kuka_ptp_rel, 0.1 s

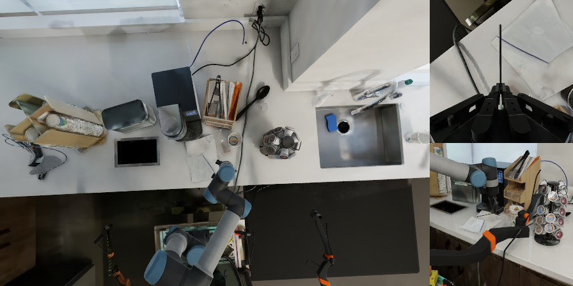R joints -217 -86 109 -118 -89 -182, 490 -197 145, 8 -3 -100, 57 82 2, 3. Camera 547 -138 1470, 6 0 -100, -7 -100 0

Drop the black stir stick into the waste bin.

PTP_REL {A1 1.31, A2 -4.57, A3 3.62, A4 0.20, A5 0.27, A6 4.34}
GRIP(0.3)
